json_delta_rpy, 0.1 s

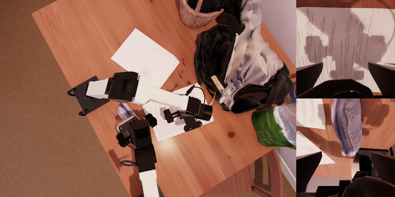R 105 75 131, 1 51 -86, -100 -5 -4, 88. L 314 18 44, 1 -1 -100, 99 -16 1, 88. Camera 154 47 913, 7 11 -99, 86 -51 0

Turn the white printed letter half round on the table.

{"right": {"position": {"x": -1.0, "y": 3.7, "z": -0.7}, "rotation": {"roll": -0.6, "pitch": 0.3, "yaw": 1.3}}, "left": {"position": {"x": -0.3, "y": 0.2, "z": 0.3}}}
